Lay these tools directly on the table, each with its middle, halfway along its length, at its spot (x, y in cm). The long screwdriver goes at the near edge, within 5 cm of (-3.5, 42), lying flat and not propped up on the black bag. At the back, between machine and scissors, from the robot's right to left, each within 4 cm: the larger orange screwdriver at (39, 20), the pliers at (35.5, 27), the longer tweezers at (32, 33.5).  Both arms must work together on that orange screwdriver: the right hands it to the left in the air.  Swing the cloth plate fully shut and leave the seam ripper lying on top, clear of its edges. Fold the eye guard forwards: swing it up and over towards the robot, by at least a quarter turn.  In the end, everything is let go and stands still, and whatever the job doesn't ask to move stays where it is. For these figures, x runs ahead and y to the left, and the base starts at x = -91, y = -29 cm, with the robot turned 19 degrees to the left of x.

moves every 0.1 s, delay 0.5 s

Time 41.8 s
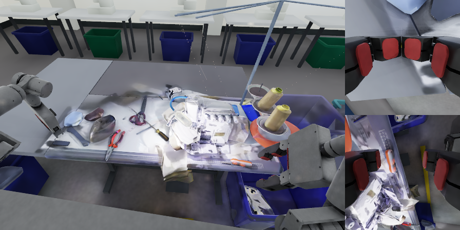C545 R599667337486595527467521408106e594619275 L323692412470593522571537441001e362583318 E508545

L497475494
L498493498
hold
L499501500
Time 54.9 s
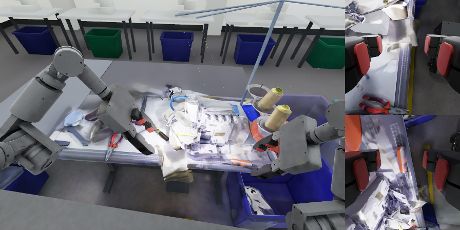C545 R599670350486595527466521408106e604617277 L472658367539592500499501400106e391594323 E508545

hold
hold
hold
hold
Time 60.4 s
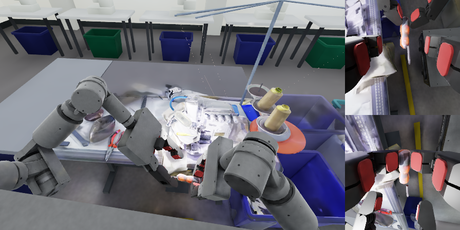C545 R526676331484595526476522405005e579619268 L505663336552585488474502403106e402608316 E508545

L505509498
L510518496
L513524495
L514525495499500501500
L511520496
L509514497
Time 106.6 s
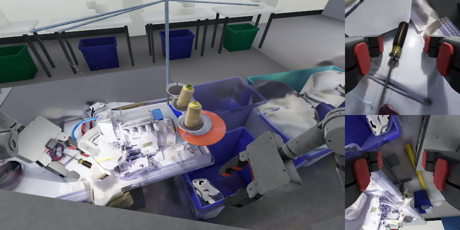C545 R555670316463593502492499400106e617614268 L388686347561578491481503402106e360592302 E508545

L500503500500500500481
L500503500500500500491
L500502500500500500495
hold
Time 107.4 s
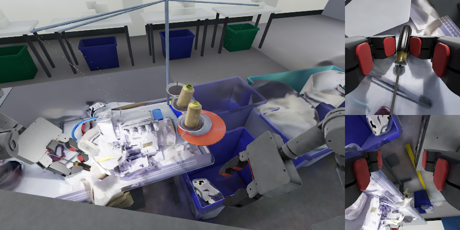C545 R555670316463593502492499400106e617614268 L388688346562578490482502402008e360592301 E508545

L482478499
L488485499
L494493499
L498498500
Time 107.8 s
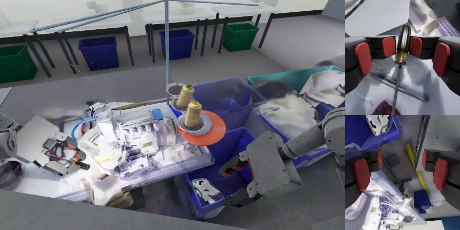C545 R555670316463593502492499400106e617614268 L385682345561579491481503402007e358591301 E508545

hold
hold
hold
L496491494
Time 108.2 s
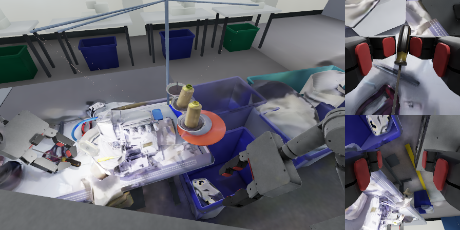C545 R555670316463593502492499400106e617614268 L379675345561579491482503402007e355586302 E508545

L492483488
L488487482500493499497
L486493478500486498497
L485498475499482498497
L485501477499481498497
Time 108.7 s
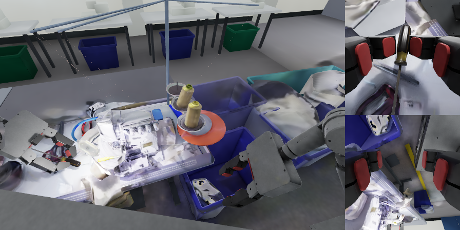C545 R556670316463593502492499400106e617614268 L379674344561579490481503402007e354587300 E508545

L485502478500480498497
L485502478500480498497e501529463
L485502477499480498497e500525462
L486501478500481498497
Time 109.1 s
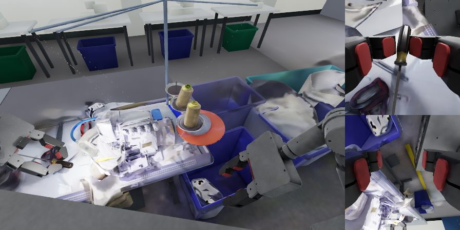C545 R555670316463593502492499400106e617614269 L373669336563577502499504400007e354597291 E508545

L486501479500481498497
L486502479500481498497
L489508484500485498497e504516466
L493515489500490499497e502515463
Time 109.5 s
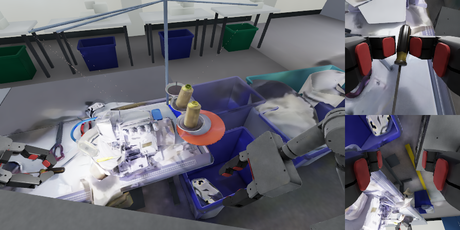C545 R555670316463593502492499400106e617615269 L366669327562575521528503404007e356609278 E508545

L497523495500495499497
L498529500
L499525501
L499520501e500504481
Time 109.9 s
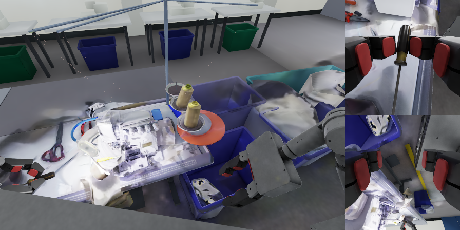C545 R555670316463593502492499400106e617615269 L361670319557574536552502414007e359616268 E508545

L500511501e498502484
L501503500
hold
hold
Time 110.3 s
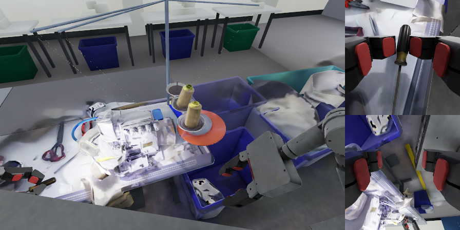C545 R555670316463593502492499400106e617615269 L360680318556573539556502417007e360620258 E508545

hold
L500507499
L500513497
L501513498
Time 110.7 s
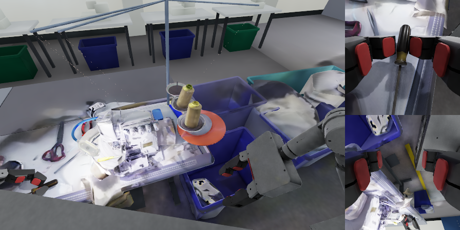C545 R555670316463593502492499400106e617615269 L359683318555573539556502417007e361621254 E508545

L501511499
L500506500e499501492
Le498500493
hold
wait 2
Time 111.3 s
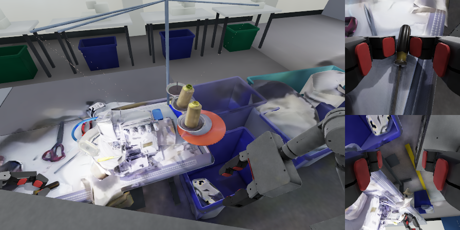C545 R555670316463593502492499400106e617615269 L360687318556573539556502417007e361621253 E508545

L500497500500500500540
L500493500500500500540
L500492500500500500540
L500500500500500500540
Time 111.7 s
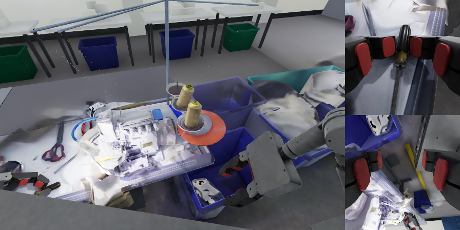C545 R555670316463593502492499400106e617615269 L360688318556573539556502417006e361621252 E508545

L500500500500500500540 B500500500
L499497501500500500531
L500505501500501500515
L500505500500500500506
L499502500500499500505
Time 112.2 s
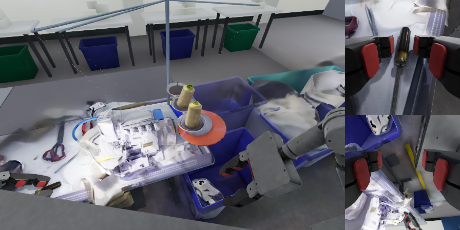C545 R556670316463593502492499400106e617615269 L360686318556573539556502417076e361621252 E508545

L500500500499499500505
L499499500499499500505
hold
hold
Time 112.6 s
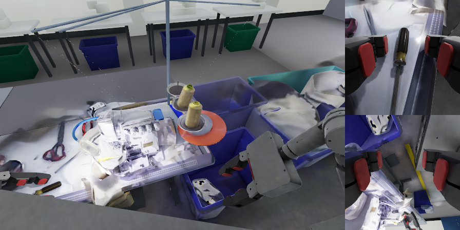C545 R555670316463593502492499400106e617615269 L360686317557573539555503416100e360621252 E508545

hold
L497490500
L495478500
L494471505499500503500
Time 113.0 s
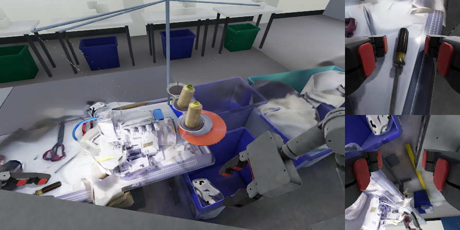C545 R555670316463593502492499400106e617615269 L360685317557573539555502417101e360621252 E508545

L494470508497500505500e488492502
L496484516494500510500e491494503
L499498521490499514500
L500503525489499516500
L499503525489499516500
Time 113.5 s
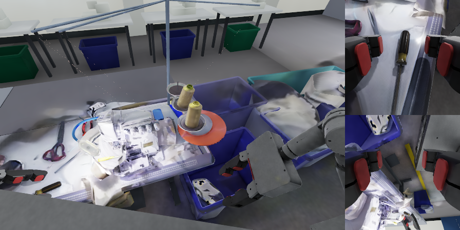C545 R555670316463593502492499400106e617615269 L358678318555574539557501418106e358619254 E508545

L499503525490499516500e487487520
L498503525490500516500e484482523
L498503524489500516500
L498503524489499516500
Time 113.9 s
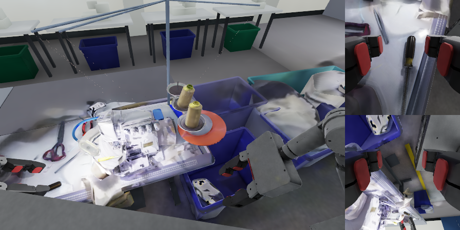C545 R555670316463593502492499400106e617614268 L357675325540587528557500418106e355616259 E508545

L498502522491499513500
L498501518493500511500
L499501513495500508500
L500501509497500506500
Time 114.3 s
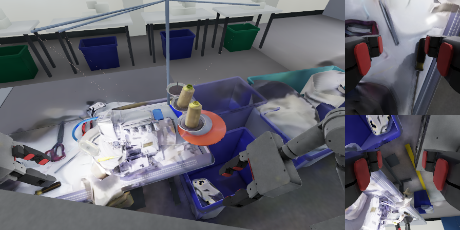C545 R555670316463593502492499400106e617614268 L357676335519597512557499418106e352611270 E508545

L500501505499500503500e497493506
Le495495501
hold
hold
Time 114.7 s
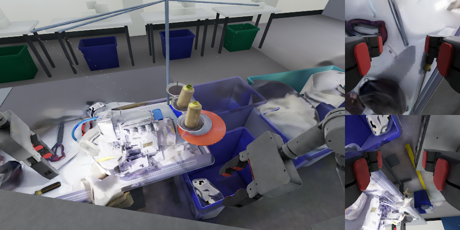C545 R556670316463593502492499400106e617614268 L356677343502600501557500418106e351604284 E508545

hold
L503504501499500499460
L505507503499499499460
L506508504500500500460
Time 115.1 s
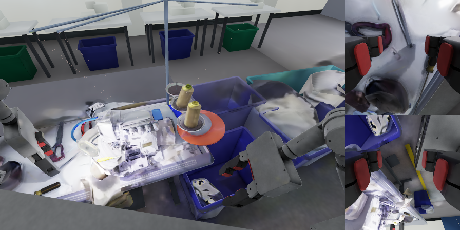C545 R555670316463593502492499400106e617614268 L356677345500600500558501418106e351602286 E508545

L506509504500500500460
L506509504500500500496
L506508504500500500473
L506508504
L505509504
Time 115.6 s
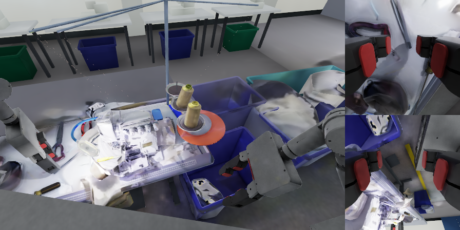C545 R555670316463593502492499400106e617614268 L357679345500600499558499418011e352602287 E508545

L506509504
L506509504
L505509504
L504510503
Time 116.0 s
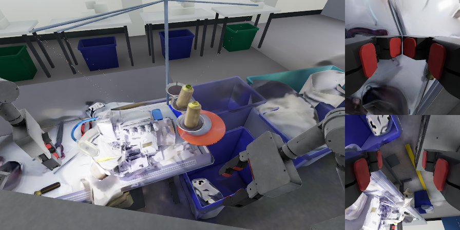C545 R555670316463593502492499400106e617614268 L360682347500600500558499418002e354603287 E508545

L502512501
L501514500
L500514500
L500513500
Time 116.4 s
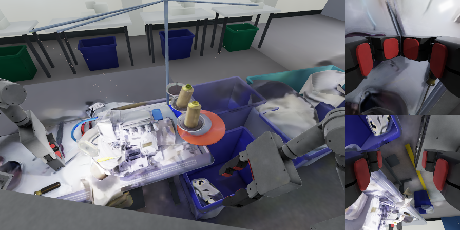C545 R555670316463593502492499400106e617614268 L362686349500600500558499418002e355605288 E508545

L500507500
L500502500
hold
hold
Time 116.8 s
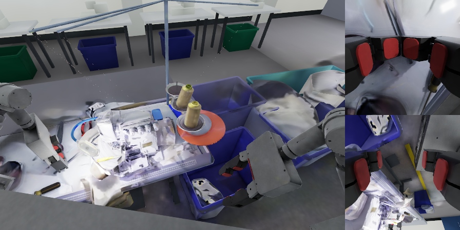C545 R555670316463593502492499400106e617614268 L362691349500600500559499419002e356606287 E508545

L500501501
L500502501
L500502501
hold
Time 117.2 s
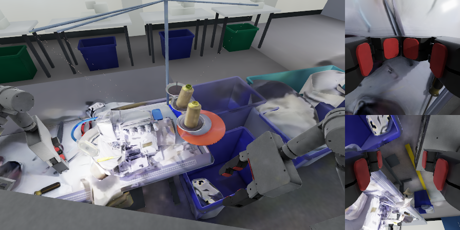C545 R555670316463593502492499400106e617614268 L362692349500600499558499419002e356607286 E508545

L500500500
hold
L506500501
L512500502
L515500503
L514502503
L513503502
L514502504
